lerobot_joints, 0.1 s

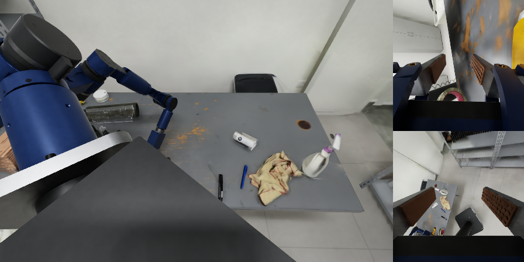R joints 98 -11 -121 -54 -139 -78, 254 -503 769, 59 2 -81, -51 -76 -39, 75. L joints 52 55 -40 61 -89 77, 155 502 79, -80 -13 -59, 55 23 -80, 46. Torso joints 281. Base. Head 40 51. Camera 6 39 871, 47 41 -78, 65 -76 -1
{"right_j1.pos": 97.6, "right_j2.pos": -11.2, "right_j3.pos": -121.0, "right_j4.pos": -54.1, "right_j5.pos": -139.3, "right_j6.pos": -77.9, "right_grip.pos": 100, "left_j1.pos": 51.8, "left_j2.pos": 55.3, "left_j3.pos": -40.0, "left_j4.pos": 60.6, "left_j5.pos": -88.6, "left_j6.pos": 77.0, "left_grip.pos": 61, "t1.pos": 281.4, "forward.pos": 0.0, "left.pos": 0.0, "turn_left.pos": 0.0, "pan.pos": 40.1, "tilt.pos": 51.5}

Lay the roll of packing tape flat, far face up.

{"right_j1.pos": 97.6, "right_j2.pos": -11.2, "right_j3.pos": -121.0, "right_j4.pos": -54.1, "right_j5.pos": -139.3, "right_j6.pos": -77.9, "right_grip.pos": 100, "left_j1.pos": 53.3, "left_j2.pos": 55.5, "left_j3.pos": -40.0, "left_j4.pos": 53.1, "left_j5.pos": -88.5, "left_j6.pos": 88.1, "left_grip.pos": 62, "t1.pos": 281.4, "forward.pos": 0.0, "left.pos": 0.0, "turn_left.pos": 0.0, "pan.pos": 39.9, "tilt.pos": 51.6}
